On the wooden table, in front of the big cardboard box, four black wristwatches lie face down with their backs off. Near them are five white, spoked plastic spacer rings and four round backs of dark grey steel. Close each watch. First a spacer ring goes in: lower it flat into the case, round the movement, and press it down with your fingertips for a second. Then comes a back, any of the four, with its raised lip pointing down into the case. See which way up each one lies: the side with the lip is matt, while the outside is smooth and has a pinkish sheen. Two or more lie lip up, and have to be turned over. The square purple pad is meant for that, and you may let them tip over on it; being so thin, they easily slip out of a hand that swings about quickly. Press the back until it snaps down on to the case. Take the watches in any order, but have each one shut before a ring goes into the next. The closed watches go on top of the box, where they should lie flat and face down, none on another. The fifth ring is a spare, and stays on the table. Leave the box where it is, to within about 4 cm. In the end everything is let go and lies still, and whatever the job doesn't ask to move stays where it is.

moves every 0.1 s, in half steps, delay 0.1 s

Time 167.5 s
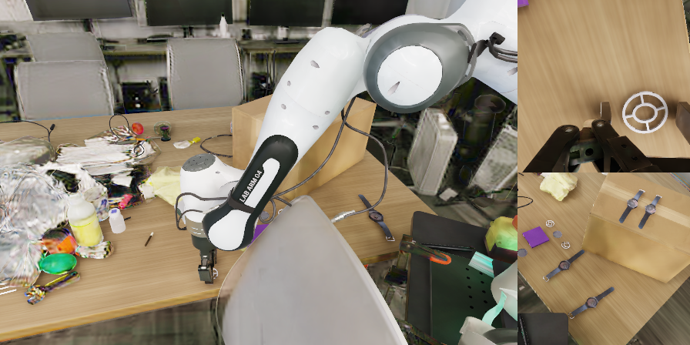C534 R472676390500600501497501400055e551529366

hold
hold
hold
hold
hold
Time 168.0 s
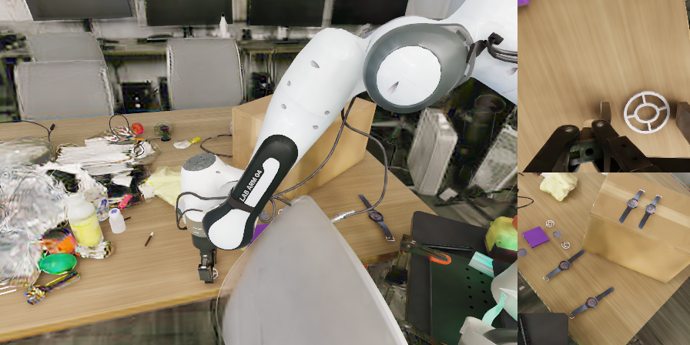C534 R472676391500600500497500400055e551529367

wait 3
R502498500500500500460
R502498500500500500460
R502496500500500500460
R502496500500500500460
R503498495500500498464
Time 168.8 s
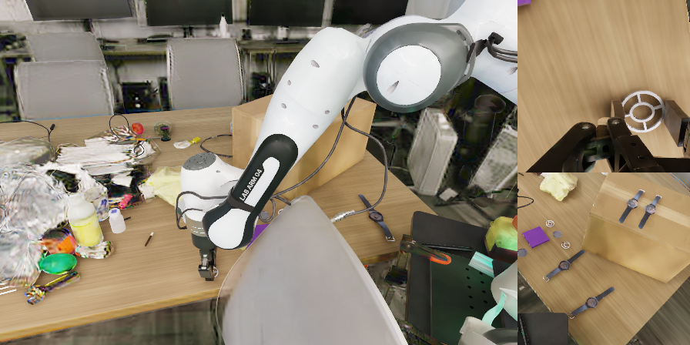C534 R472675391500600500497500400036e551529367

R503498495500500498464
R503486497500500498464
R504474499
R507450502
R512428505
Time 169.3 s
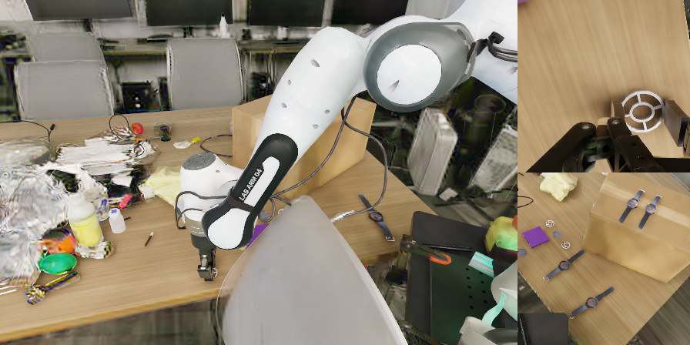C534 R471675391500600500497500400036e551528367

R539430523500494498490
R563438540499486496490
R578454549499482496490
R586470555497480497490
R586480555498478499490
